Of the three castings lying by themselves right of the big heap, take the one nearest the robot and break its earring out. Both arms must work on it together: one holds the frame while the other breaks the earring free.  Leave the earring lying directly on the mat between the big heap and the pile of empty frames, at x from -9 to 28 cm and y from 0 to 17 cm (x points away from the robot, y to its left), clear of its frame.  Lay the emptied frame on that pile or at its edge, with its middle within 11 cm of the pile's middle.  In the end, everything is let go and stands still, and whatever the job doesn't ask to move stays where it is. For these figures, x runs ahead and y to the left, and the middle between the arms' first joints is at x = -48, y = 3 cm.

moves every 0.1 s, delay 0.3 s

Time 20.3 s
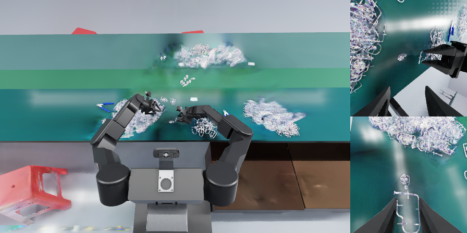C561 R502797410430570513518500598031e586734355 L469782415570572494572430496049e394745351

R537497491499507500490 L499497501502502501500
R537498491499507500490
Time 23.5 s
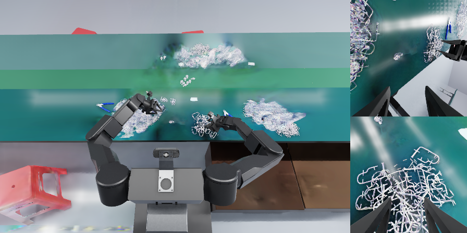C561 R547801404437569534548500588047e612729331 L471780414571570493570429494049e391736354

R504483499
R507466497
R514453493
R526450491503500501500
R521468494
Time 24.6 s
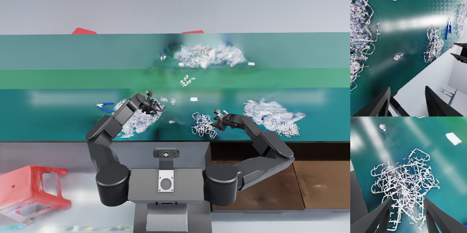C561 R555789400438570534549501587047e618721325 L471780414571570493570429494049e391736354

R499495500
R500498500
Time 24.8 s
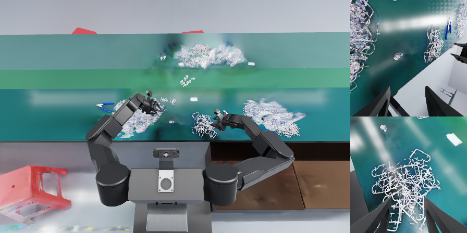C561 R554788400437570534548501588047e618721325 L471780414571570493570429494049e391736354

R501499501
hold
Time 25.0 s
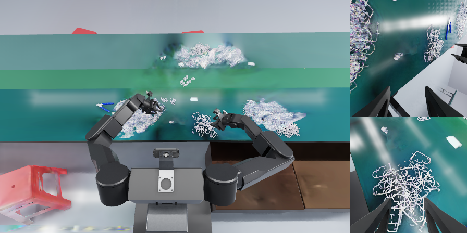C561 R553787400437570534548501588047e618721325 L471780414571570493570429494049e391736354

hold
hold
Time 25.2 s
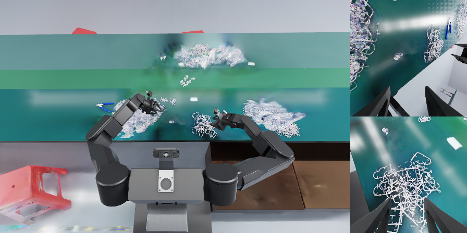C561 R553787400437569534548501588047e618721325 L471780414571570493570429494049e391736354

hold
hold
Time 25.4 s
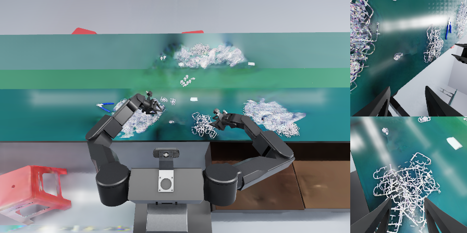C561 R553787400437569534548501588047e618721325 L471780414571570493570429494049e391736354

hold
hold
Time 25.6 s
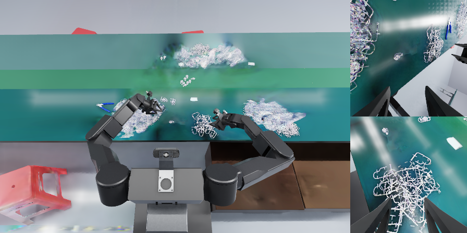C561 R553787400437569534548501588047e618721325 L471780414571570493570429494049e391736354

hold
hold
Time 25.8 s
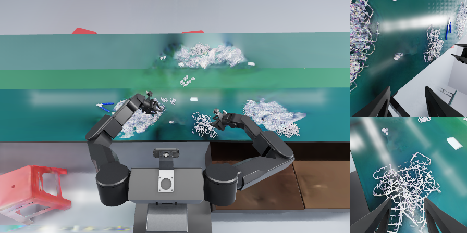C561 R553787400437569534548501588047e618721325 L471780414571570493570429494049e391736354

hold
hold
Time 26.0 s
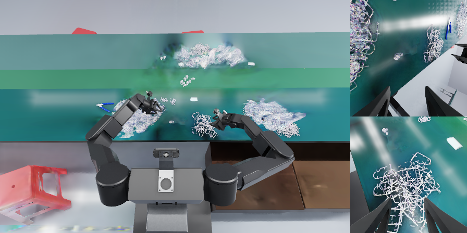C561 R553787400437569534548501588047e618721325 L471780414571570493570429494049e391736354

hold
hold
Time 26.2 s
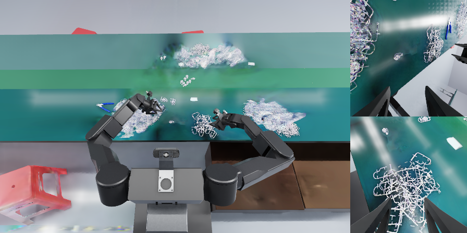C561 R553787400437569534548501588047e618721325 L471780414571570493570429494049e391736354

hold
hold
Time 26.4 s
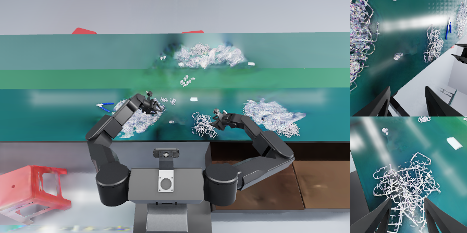C561 R553787400436569534548501588047e618721325 L471780414571570493570429494049e391736354

done
